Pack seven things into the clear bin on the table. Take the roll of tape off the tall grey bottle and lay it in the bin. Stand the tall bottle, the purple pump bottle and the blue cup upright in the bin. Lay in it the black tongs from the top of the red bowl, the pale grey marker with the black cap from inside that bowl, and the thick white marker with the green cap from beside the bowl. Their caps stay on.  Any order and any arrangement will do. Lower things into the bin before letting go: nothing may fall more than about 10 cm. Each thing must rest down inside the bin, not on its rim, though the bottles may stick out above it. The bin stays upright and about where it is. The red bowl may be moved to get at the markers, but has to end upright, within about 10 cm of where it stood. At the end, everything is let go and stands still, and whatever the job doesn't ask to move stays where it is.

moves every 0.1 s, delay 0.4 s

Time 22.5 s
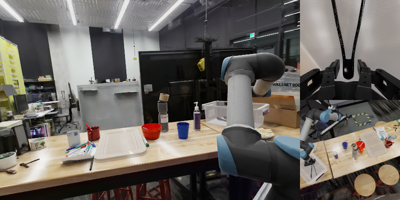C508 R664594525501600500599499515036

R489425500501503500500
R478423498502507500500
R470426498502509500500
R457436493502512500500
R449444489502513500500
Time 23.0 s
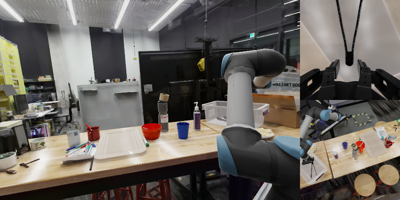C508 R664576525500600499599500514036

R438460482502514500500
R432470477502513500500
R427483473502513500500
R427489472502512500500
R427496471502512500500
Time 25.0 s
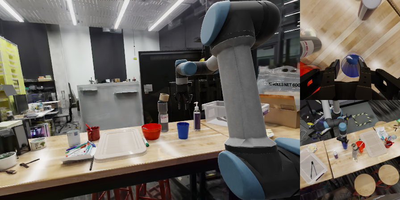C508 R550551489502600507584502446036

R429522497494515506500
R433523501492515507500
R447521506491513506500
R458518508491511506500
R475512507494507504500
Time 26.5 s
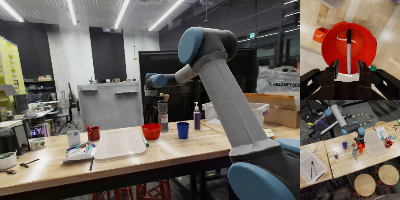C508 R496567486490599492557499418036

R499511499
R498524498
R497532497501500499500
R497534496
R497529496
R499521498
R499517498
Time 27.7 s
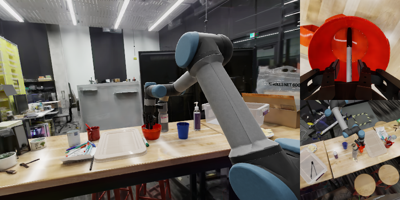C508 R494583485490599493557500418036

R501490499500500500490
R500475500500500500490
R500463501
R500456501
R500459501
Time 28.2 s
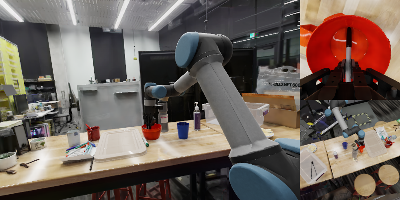C508 R494583484490599493557500418010

R500469501
R500477501
R500487500
R500491501
R500495501
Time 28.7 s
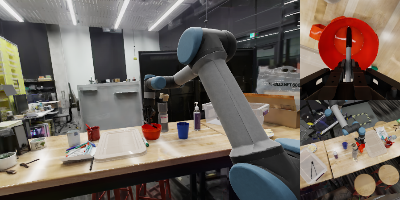C508 R494569484491599492557499418010

R500495501
R500495501
R500495501
R500497500
hold
hold
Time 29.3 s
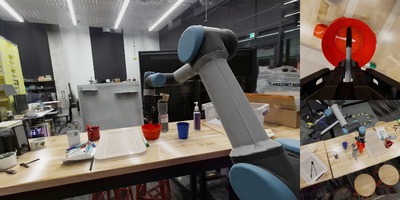C508 R494566484491599493557499418010

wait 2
R505495499
R510491498501499500490
R526480496502496499490
R538474495503494499490
R555468495504492498490
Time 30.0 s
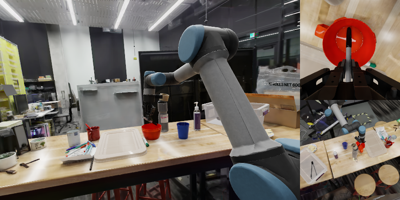C508 R494565484490599493557500418010

R563467496505492498490
R572470499505491497490
R574474501505492498490
R576481504504492497490
R577484506505492498490
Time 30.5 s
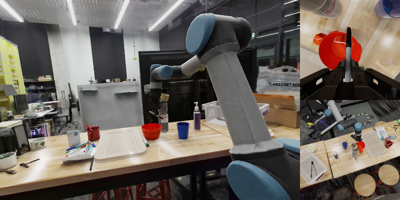C508 R508554482492600497563503422010

R578489508505492497490
R578491509505492497490
R577494512505492497490
R577495514505492497490
R577498516504491497490
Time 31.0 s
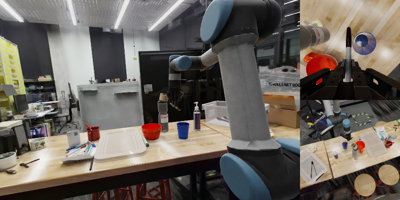C508 R541543483495600504573506432010

R576499518504491497490
R575501522504491497490
R574502525505491497490
R573505528504490497490
R572507531504489497490
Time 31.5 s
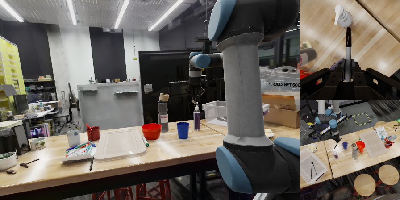C508 R576540489499599512581508442010

R571509535504489497490
R570510537504489497490
R568513539504489497490
R567514539504489497490
R566518540504489497490
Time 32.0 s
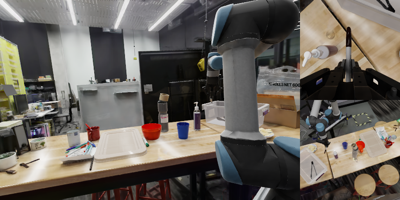C508 R608540501501598519590508456010

R566520540504489497490
R565527539503489497490
R564530537503489496490
R559541534502490497490
R555548532502491497490
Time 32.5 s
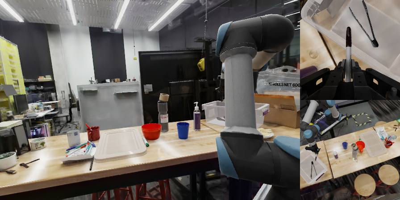C508 R638545518502597526596505473010

R547559527501493498490
R542563523500493498490
R528564514500495499490
R518559509500497500490
R507548503
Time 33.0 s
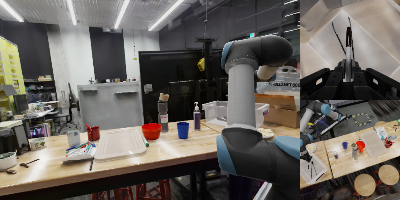C508 R664560534502595531599501489010

R504540501
R502530498
R502525498
R502515498499500500515
R501510498499500500515
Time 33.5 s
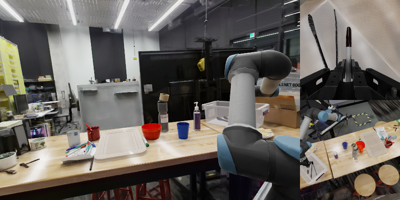C508 R674584540502595532600500495010

R501507498499500500515
R500506498499500500507
R501506499
R501506499
R500504499
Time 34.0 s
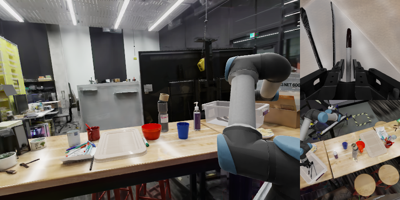C508 R674589539502595532600500495022

hold
hold
hold
hold
R500493499
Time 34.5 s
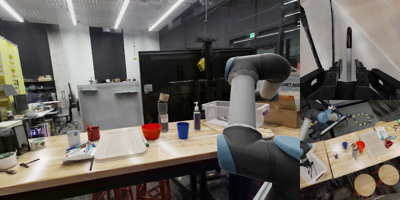C508 R674591539502595531600500495025

R500487498
R500468495
R500453493
R490438488
R481433484500499500500
R467433480
R459436478499498501500
R447447474498498500500
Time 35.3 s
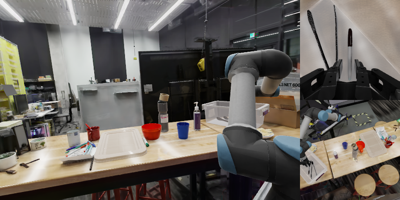C508 R673580537502595530600500495025

R442453472498497500500
R435468470498498500500
R432475469498497500500
R429487467497497500500
R429491467498497500500
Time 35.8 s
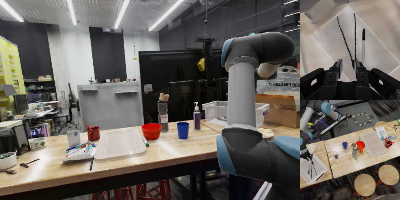C508 R657554527501596528600500497025

R429499467498498500500
R429502468498497500500
R429505467498497499500
R430506467498497500500
R430508467498497499500
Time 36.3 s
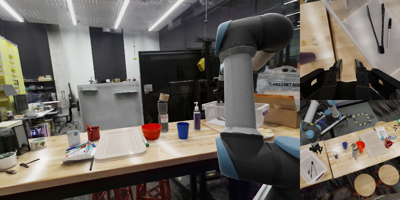C508 R627547513499597524600500502025

R430509468498497500500
R430511467498497499500
R431512467499497500500
R431513467499497499500
R432514467499497500500
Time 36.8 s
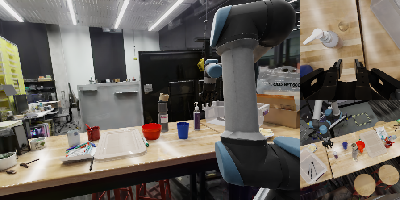C508 R595551499499598520600500506025

R432515466498498500500
R432515466498497500500
R431516468498497499500
R431516469498497499500
R431518470498497500500
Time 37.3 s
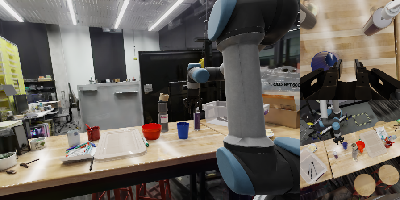C508 R564558485499598517599500511025

R430518471498497500500
R430519473498497500500
R429520475498497499500
R430520479498496500500
R430519482499496500500
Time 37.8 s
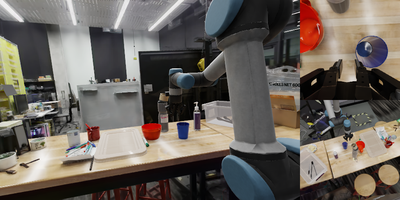C508 R533565471498599514599499516025

R440516487499497500500
R448514491499498500500
R466509496
R476506498500499500500
R489502499
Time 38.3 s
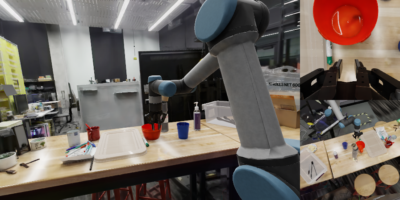C508 R502574461498599511598499521025

R494500499
hold
hold
hold
hold
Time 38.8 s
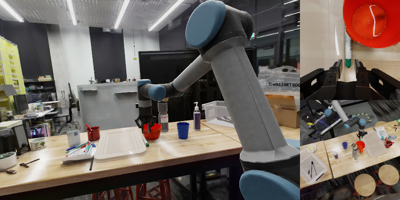C508 R490578459498599510597499523025

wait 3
R501507503
R503514505500499500500
R504525506
R505531506499498500500
R504529504
R503523502
R502515500
R502512500
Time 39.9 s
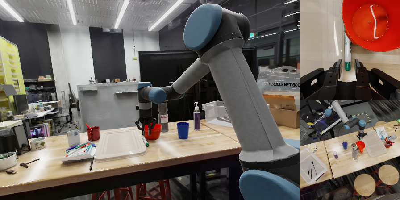C508 R490583461498599511597499524025

R503509500
R504509500500498500500
R505508500500496500500
R506508501500494499500
R505509501499494499500
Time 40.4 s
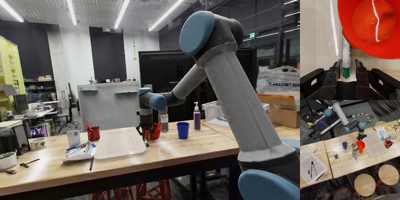C508 R491590462498599510597500525025

R504510501499494499500
R503511500499496499500
R504511499
R503509499500500499475
R502506499500500500475
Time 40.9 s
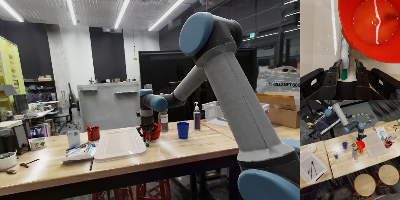C508 R492592462497599511595499532025

R501504499500500500476
R501504498499500500482
R502500495499500499485
R503497491499500499494
R506485481
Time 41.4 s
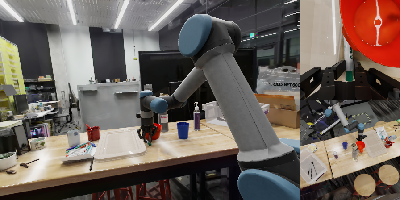C508 R492594462497599511594499534017

R500500500
R500500500
R499507505
R503498495
hold
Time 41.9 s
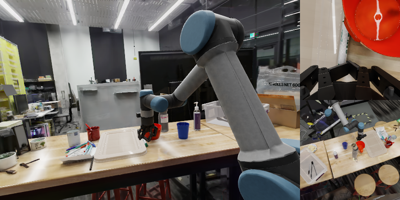C508 R492591459498599510594498534000

hold
R501494499500500500514
R500487499
R496477495500506501520
R492472492500511501508
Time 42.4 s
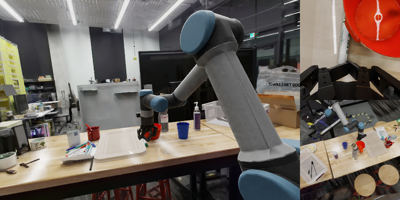C508 R492592459498599510594498534000

R492476492500511501513
R494483494500508501507
R497492498500503501506
R498495499
R499498501
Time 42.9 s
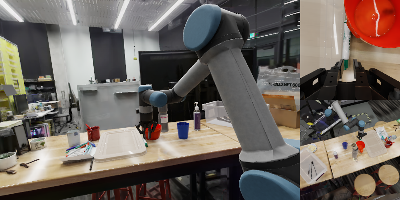C508 R490585457498599510596499527020

hold
hold
hold
hold
R499503503500500500473
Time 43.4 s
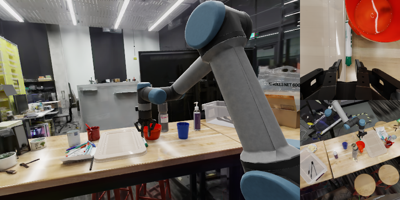C508 R489582456498599510597500522027

R498507507500500500473
R496513511500500500473
R496518513500500500488
R497520510
R499518507
R501514504
R501513502
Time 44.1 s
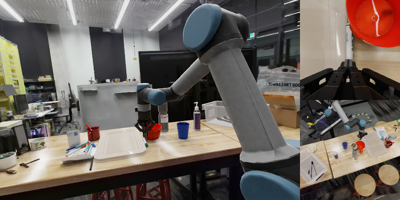C508 R488584459498599510597500522001

R502509501
R502507500
R502505500
R502505499
R502505499
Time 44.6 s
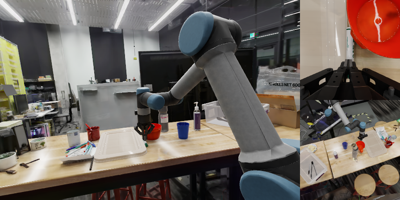C508 R487589461497599511597500522001

R501503500
hold
hold
hold
hold
